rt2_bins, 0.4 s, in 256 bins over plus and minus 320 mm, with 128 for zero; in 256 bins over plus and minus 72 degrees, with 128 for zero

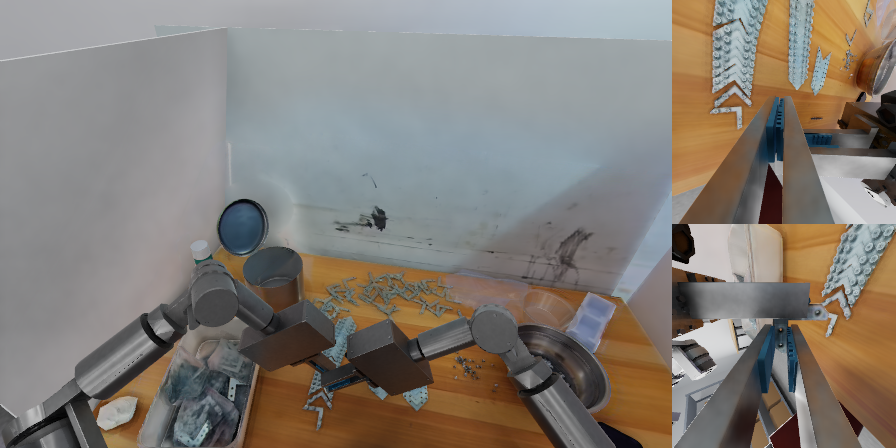R 352 4 117, 0 82 -58, 0 -58 -82, 11. L 382 9 106, 0 -57 -82, 0 -82 57, 1. Base. Camera 53 0 691, 81 -1 -59, 0 -100 1

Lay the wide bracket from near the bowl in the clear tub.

0 127 129 127 129 129 128 159 128 128 128 128 127 127 255 128 128 128
